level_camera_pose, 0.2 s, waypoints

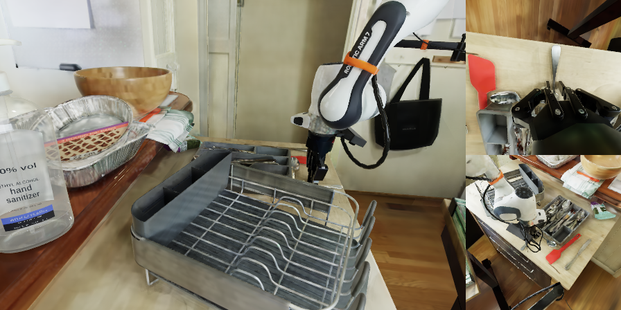R 253 438 753, -1 100 0, 0 0 -100, 25. Camera 451, 1 43 90, 100 -3 0
R563609438499600500500500400025

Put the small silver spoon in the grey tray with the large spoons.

R563610438499600499500499400000
